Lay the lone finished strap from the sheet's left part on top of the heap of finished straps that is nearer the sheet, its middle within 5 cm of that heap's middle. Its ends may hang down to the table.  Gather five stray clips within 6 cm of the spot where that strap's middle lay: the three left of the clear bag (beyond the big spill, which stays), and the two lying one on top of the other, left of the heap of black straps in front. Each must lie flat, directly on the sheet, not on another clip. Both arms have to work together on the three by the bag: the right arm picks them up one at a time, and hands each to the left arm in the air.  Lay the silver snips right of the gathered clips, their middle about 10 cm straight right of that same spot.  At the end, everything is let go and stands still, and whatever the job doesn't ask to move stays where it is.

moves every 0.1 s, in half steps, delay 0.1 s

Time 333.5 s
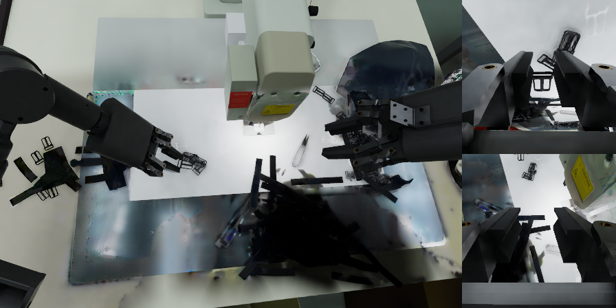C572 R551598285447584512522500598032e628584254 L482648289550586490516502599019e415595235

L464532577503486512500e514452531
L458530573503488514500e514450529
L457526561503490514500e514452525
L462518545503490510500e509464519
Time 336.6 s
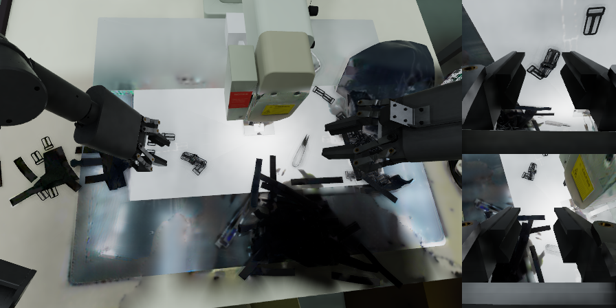C572 R551598285447584512522500598032e628584254 L476642289540592496511500599034e413592237

L508504469498516496500e496510494
L502500494
hold
hold
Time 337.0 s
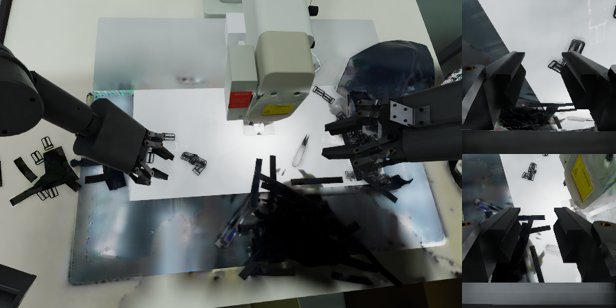C572 R551598285447584512522500598032e628584254 L477643283542590491521500598034e412594235

hold
R497502510500502504500e502504498
R497510542497506508500e504512494
R498522584497514512500e505518490
R511544621497524516500e509524485
R533574645497528514500e512530481
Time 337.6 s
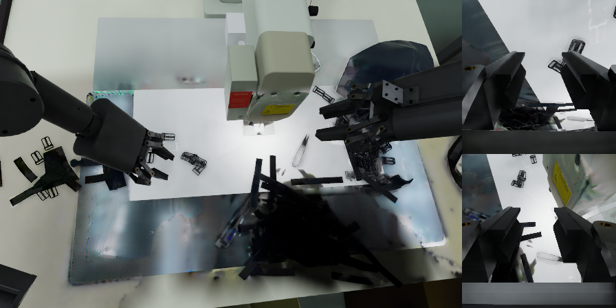C572 R550601298442580514528503596032e629586253 L477643283542590491521500598034e412594235

R562606655497532508500e512532479
R591636649498534500500e512532479
R613660627499532492500e512530477
R623666596499528488500e512528479
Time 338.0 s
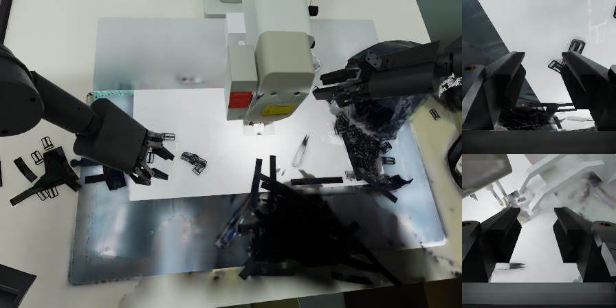C572 R565625329444578527549505587032e631593249 L477643283542590491521500598034e412594235

R618656561497522486500e510524481
R596626531497514486500e507516487
R559576515497508492500e505510492
R522528506e500502498
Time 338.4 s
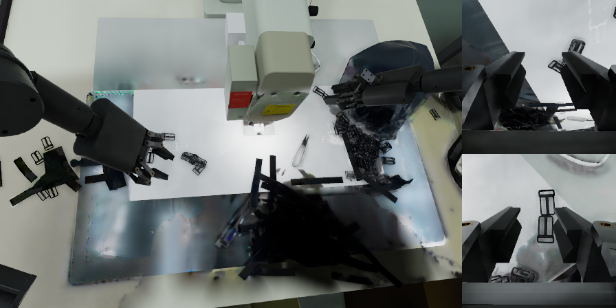C572 R586655341456584532560501580032e633597245 L477643283542590491521500598034e412594235

R504504500
hold
hold
hold
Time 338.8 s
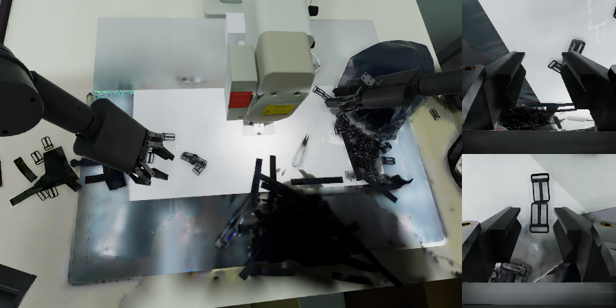C572 R588657341457584532561501579032e633598244 L477643283542590491521500598034e412594235

hold
R502500502500500500482
R504502500500502500482
R502502500500502500487
R502502500
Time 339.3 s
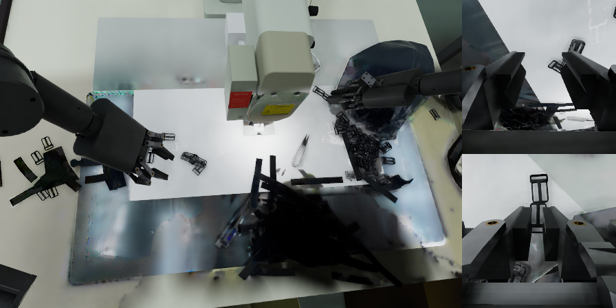C572 R589656341457584533561501579010e634598244 L477643283542590491521500598034e412594235

R500504500
R500506500
hold
R500502500
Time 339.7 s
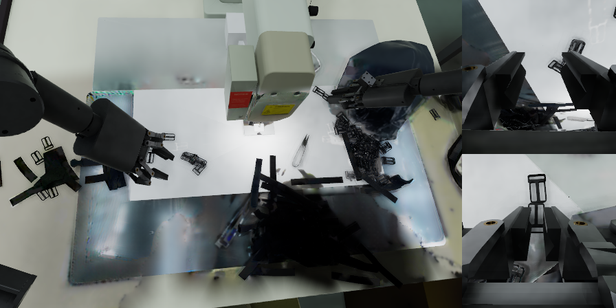C572 R589657341457584533562501579011e634598244 L477643283542590491521500598034e412594235

R500504502
R502504502
R500504500
R500504500
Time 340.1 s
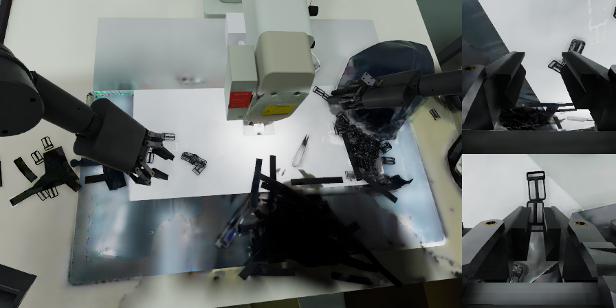C572 R589658342457584533562501578011e634598244 L477643283542590491521500598034e412594235

R500506500
R500506500
R500506500
R500500500
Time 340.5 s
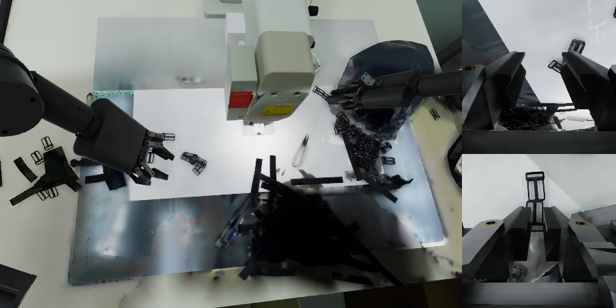C572 R589658342457584533562501578011e634598244 L477643283542590491521500598034e412594235

R500500500
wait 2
R500502500
R500504500
R500504500500500500495
R500502500500500500495
R500502500500500500495
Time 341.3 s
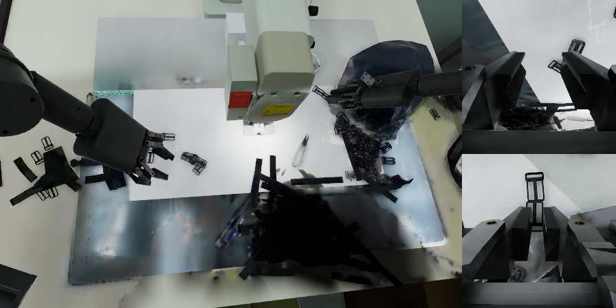C572 R589658342456583534562501578007e633598244 L477643283542590491521500598034e412594235

R500502498500500500496
hold
hold
R502502500500500500507
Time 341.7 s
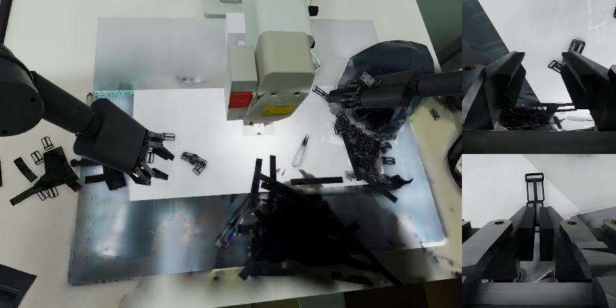C572 R589658342456583534562501578004e633598244 L477643283542590491521500598034e412594235

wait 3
R498490498
R496478496
R480460472498496498500
R466446451498492498500
R453442434498488498500
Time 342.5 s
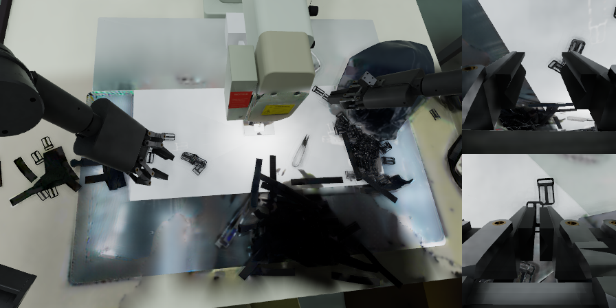C572 R586652338457584533561501579004e634599243 L477643283542590491521500598034e412594235

R448444424498488496500
R444444421498488496500
R444444421498488498500
R446442424500488498500
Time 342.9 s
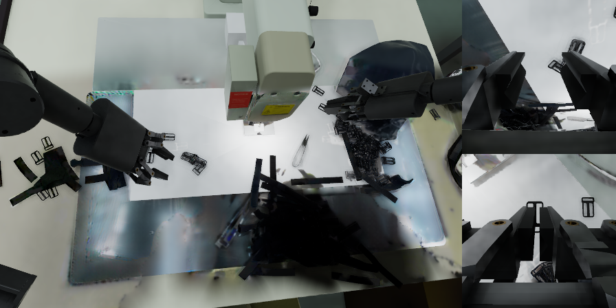C572 R575640323456586528555500584004e634600242 L477643283542590491521500598034e412594235

R444440423500486496500
R442442421498486496500
R442440423498488498500
R444440423498488498500
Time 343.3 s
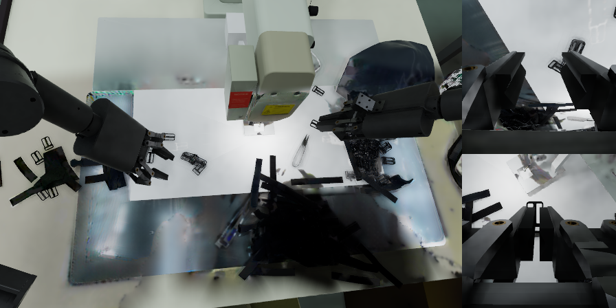C572 R563628306456587522547501588004e630599243 L477643283542590491521500598034e412594235

R444440423500486496500
R442440423500486496500
R442440423500488498500
R454452440500490498500
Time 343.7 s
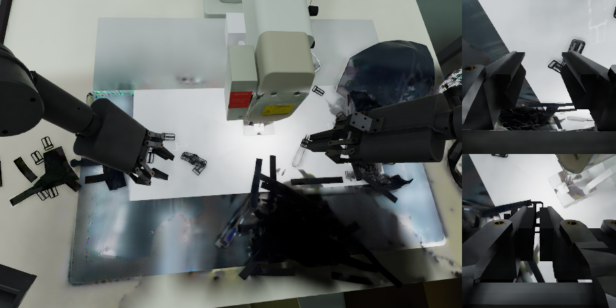C572 R551616289456588518539501592004e622595248 L477643283542590491521500598034e412594235

R465464455500492498500
R482482477
R494494494e504492504
Re510496503
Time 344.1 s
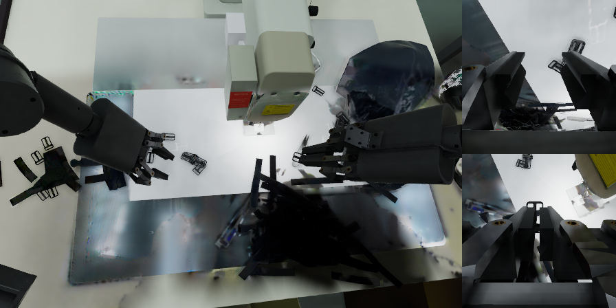C572 R545609281456589516535500594004e615592250 L477643283542590491521500598034e412594235

hold
hold
R486506503498498502500e492504497
R445518510498496506500e475510492
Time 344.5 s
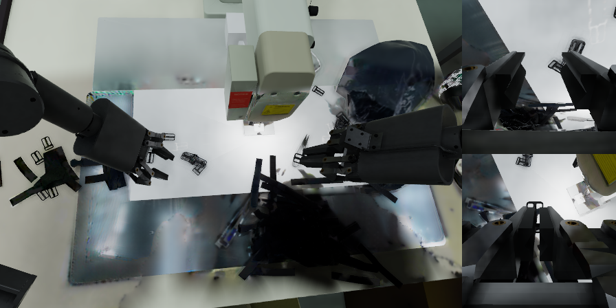C572 R545610282456589515534501594004e615592250 L477643283542590491521500598034e412594235

R397536514495496512500e449520484
R361556513495494514500e428526474
R341572510497492510500e414526465
R338584500502492506500e409520461
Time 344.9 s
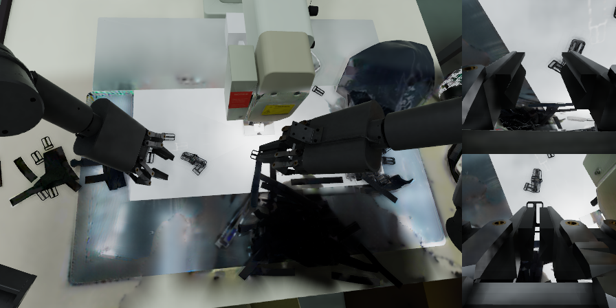C572 R522618285449585511531506595004e605595246 L477643283542590491521500598034e412594235

R346588488504490504500e413518457
R367582482506488500500e423512458
R399564478508490499500e440506465
R439536483506494498500e466504477
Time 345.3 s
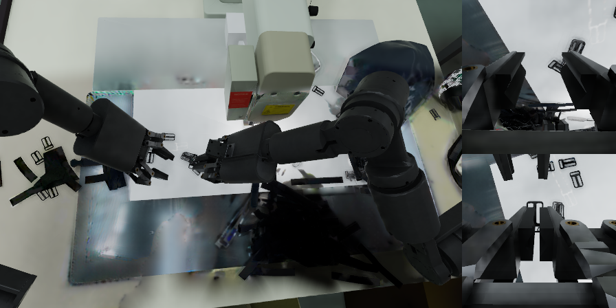C572 R492636283447584510523503597004e588598239 L477643283542590491521500598034e412594235

R476514494e487500491
R494502500
hold
hold
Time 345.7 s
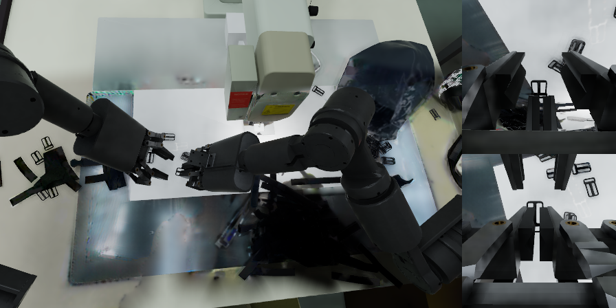C572 R487640281447584510522501598004e584599236 L477643283542590491521500598034e413594235

hold
L510502497e506504498
L533508490e518508497
L539508487e520510496
L521504492e510506497
L504500498
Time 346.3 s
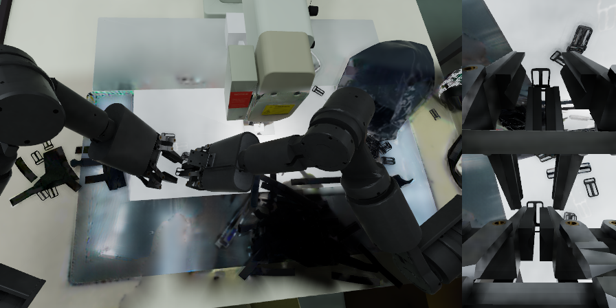C572 R487640281447584510522501598004e584599236 L482644282541591490522500598034e415595235

hold
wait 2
L500500500500500500495
L500500500500500500495
L500500500500500500494
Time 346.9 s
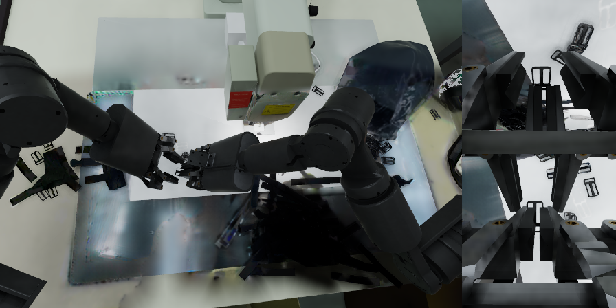C572 R487640281447584510522501598004e584599236 L483644281541591490522500598032e415595235

L500500500500500500494
L500500500500500500495
L500500500500500500494
L500500500500500500494
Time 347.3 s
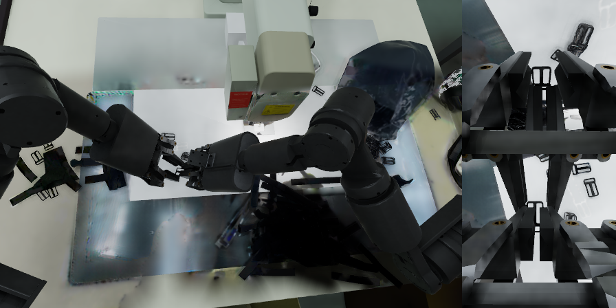C572 R487640281447584510522501598004e584599236 L483644281541591490522500598022e415595235

L500500500500500500495
L500500500500500500494
L500500500500500500494
L500500500500500500495
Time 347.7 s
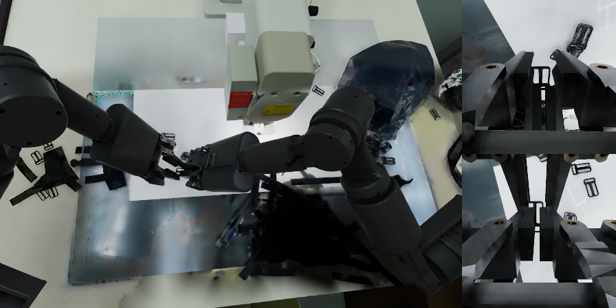C572 R487640281447584510522501598004e584599236 L483644282541591491522500598018e415595235

L500500500500500500495
L500500500500500500507
hold
hold
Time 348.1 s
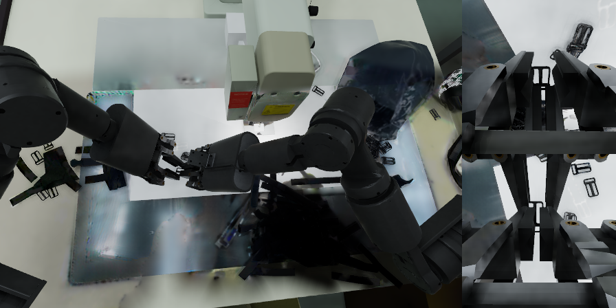C572 R487640281447584510522501598004e584599236 L483644282541591491522500598018e415595235

hold
R502500500500500500529
R500500500500500502529
R500502498500500500522
